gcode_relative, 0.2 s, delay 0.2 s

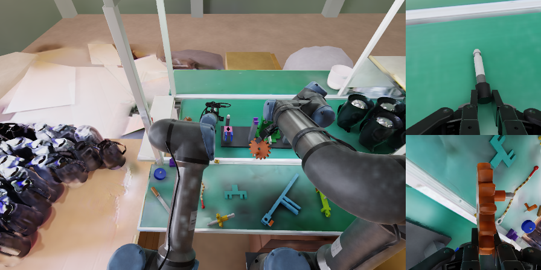R 496 -234 198, -14 56 -82, -64 58 51, 15. L 839 -39 11, 77 -13 -62, -17 -99 0, 18. Camera -85 -1 914, 65 2 -76, 3 -100 -1

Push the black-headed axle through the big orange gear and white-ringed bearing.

T1 G91 G1 X0.0 Y0.0 Z0.0 A0.0 B0.0 C0.0 S0.3
T2 G91 G1 X-0.2 Y-0.5 Z17.3 A0.0 B0.0 C0.0 S0.1
